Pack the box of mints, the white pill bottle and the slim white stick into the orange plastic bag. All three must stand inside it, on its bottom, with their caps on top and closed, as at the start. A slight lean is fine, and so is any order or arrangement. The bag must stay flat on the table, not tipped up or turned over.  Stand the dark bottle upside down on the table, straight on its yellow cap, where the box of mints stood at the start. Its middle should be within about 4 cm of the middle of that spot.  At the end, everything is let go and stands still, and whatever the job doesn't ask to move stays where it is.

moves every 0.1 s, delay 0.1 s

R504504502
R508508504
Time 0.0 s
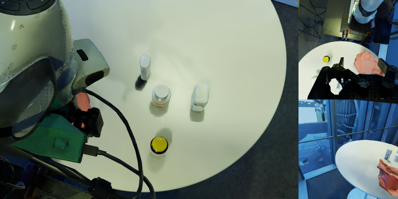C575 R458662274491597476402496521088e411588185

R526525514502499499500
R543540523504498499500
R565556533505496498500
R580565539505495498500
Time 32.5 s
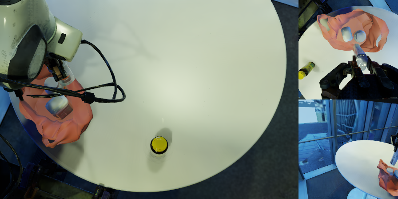C575 R439704322499600500459499591030e419585218

R450494470500529499490
R461494477500523499490
R476494484500516500490
R485495489500511500490
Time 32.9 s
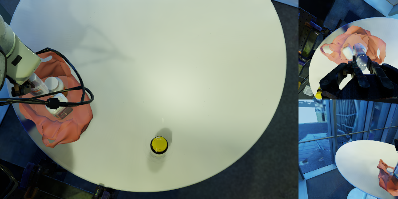C575 R423703314501600499485501599030e415584209

R492496493500508501490
R495496495500506501490
R495496496500505501490
R496496496500504500490
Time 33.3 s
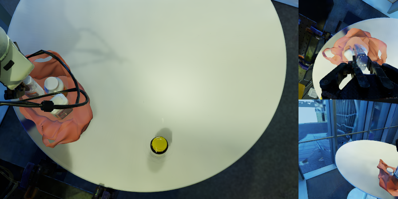C575 R422703314500600499488501599030e415584207

R496496496500503500490
R496496496
R497497497
R498498497
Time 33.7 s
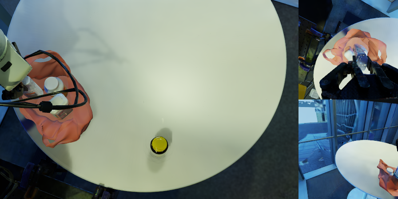C575 R421703313500600500491500600030e415584207

R500499498
R501500498
hold
hold
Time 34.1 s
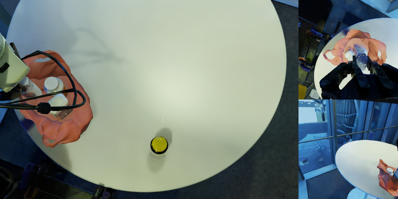C575 R420702313500600500492500600030e415584206

hold
hold
hold
hold
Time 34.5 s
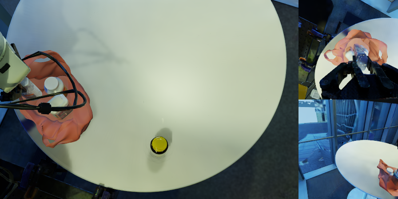C575 R420703312500600499492501600030e415584207

hold
R501501502
R501503503501500500490
R501514503
R502524504
R502536504
R502546504
R501551504
R500552505
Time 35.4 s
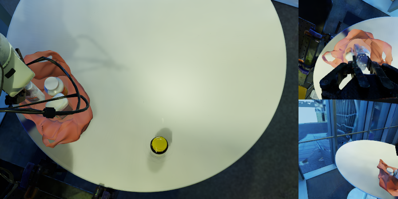C575 R421712312500600499492501600030e415584212

R499550505
R498547506
R498542505
R497537504
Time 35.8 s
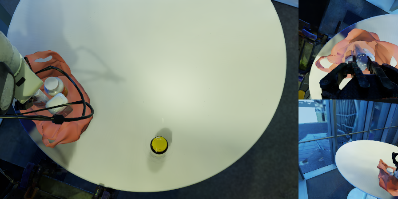C575 R421723312500600499492501600030e416585220

R497529503
R497523503
R498516503
R498511502
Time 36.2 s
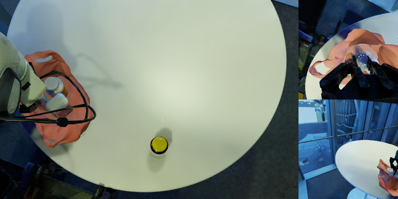C575 R421731312500600498492502600030e417586227

R498508502
R498506502
R498505502
R498505502
R498505502
